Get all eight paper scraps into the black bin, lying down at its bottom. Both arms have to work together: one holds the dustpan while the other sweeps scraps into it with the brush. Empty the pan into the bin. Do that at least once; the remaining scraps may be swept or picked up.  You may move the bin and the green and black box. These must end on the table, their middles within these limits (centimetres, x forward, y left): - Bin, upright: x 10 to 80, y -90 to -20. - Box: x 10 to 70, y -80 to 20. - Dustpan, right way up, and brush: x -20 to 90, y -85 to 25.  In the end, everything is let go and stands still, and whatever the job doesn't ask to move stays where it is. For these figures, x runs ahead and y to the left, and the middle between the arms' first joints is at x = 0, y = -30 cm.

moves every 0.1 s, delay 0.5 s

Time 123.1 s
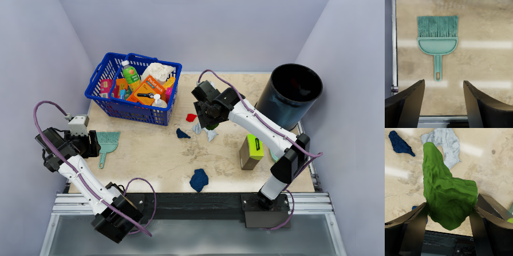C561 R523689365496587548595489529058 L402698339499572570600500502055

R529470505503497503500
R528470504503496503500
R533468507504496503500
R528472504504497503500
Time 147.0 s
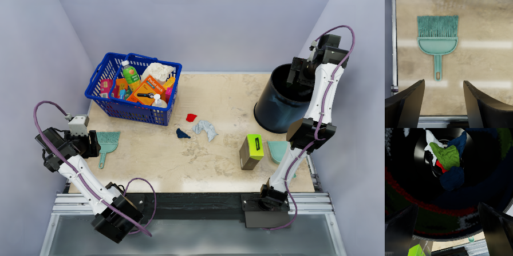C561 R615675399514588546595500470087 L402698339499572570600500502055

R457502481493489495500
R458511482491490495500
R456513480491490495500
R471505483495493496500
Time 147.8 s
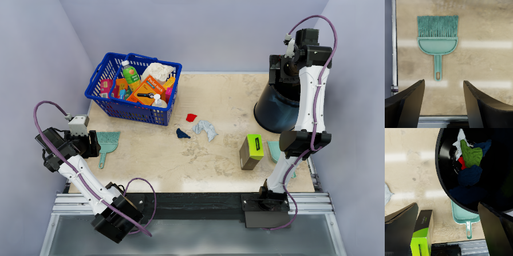C561 R589665394506584553600494497087 L402698339499572570600500502055

R471515493497493498500
R474515494498494498500
R469521494497493498500
R473515496498494499500
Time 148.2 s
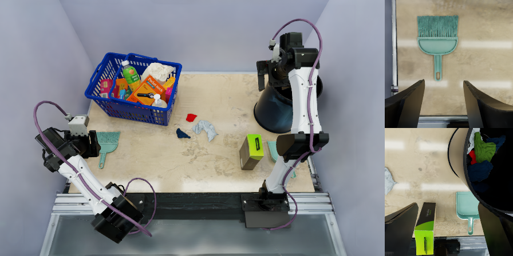C561 R579668391503587549599492507087 L402698339499572570600500502055

R473517498498494499500
R475520498498495500500
R470529497496493500500
R474524496496495500500
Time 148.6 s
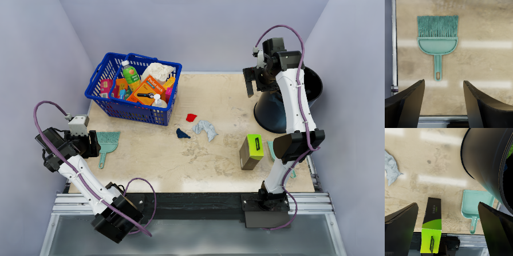C561 R569674389500590543598492518087 L402698339499572570600500502055

R473523498497494500500
R473527499497494500500
R469537498494493500500
R474532497494494500500
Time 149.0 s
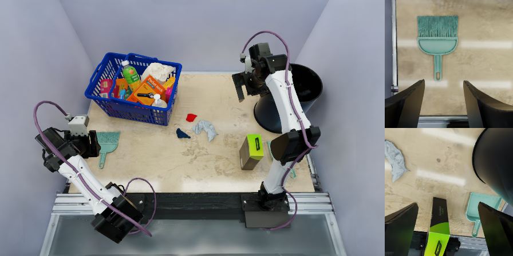C561 R561681388497592539596492526087 L402698339499572570600500502055

R474533499494494500500
R473536498494493500500
R469542496493492500500
R474537495493493500500
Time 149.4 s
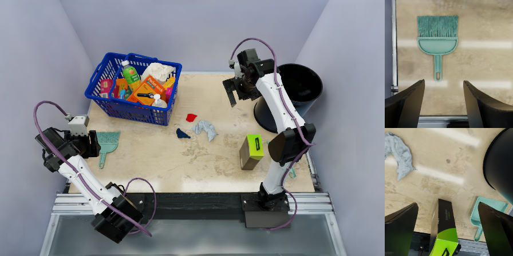C561 R553687387495593537594492534087 L402698339499572570600500502055

R474537496493493500500
R474537496494493500500
R470542495494491499500
R475536494494492499500
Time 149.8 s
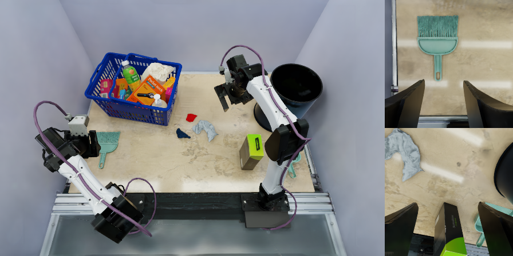C561 R546695387493594532591493540087 L402698339499572570600500502055

R475538494494492499500
R477538496495492500500
R476541496495492500500
R479538494495493500500
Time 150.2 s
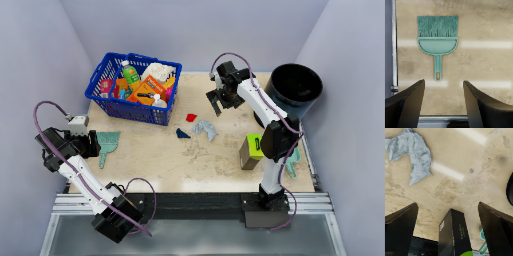C561 R538704387490596528588496546087 L402698339499572570600500502055

R485536492495494499500
R491531492495496499500
R494528492495497498500
R495528491495497498500
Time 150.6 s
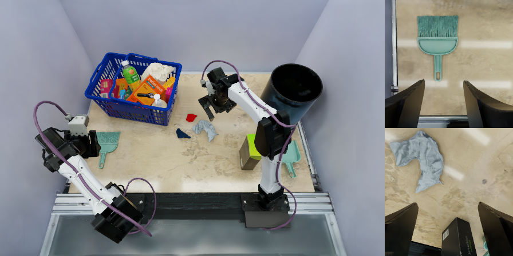C561 R531714387489596524585497553087 L402698339499572570600500502055

R496526489495497498500
R497523488495497498500
R497521490495497498500
R497520490495497498500
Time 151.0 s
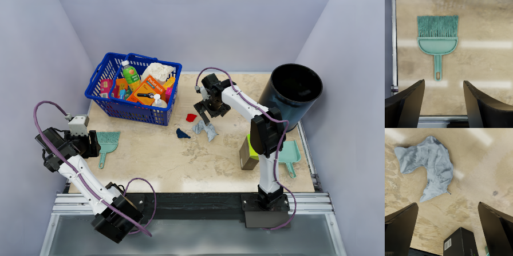C561 R527722386487597521583499556087 L402698339499572570600500502055

R497521489495498498500
R498521488495498498500
R498517488495498498500
R498515489496498498500
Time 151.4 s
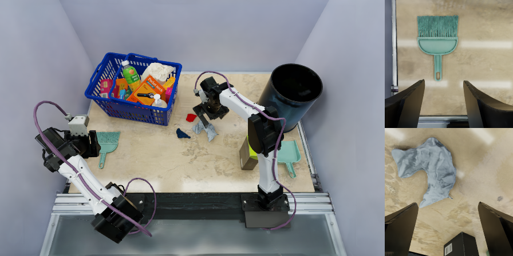C561 R526726386488597519582499557087 L402698339499572570600500502055

R499512490496498498500
R499512490496498498500
R499511490496498498500
R500511490496498498500
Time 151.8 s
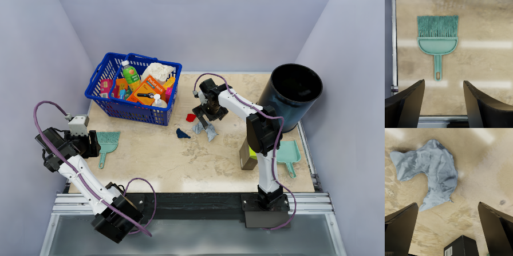C561 R526729385488598518582499558087 L402698339499572570600500502055

R500510490496499498500
R500507493497499499500
R500503496
hold
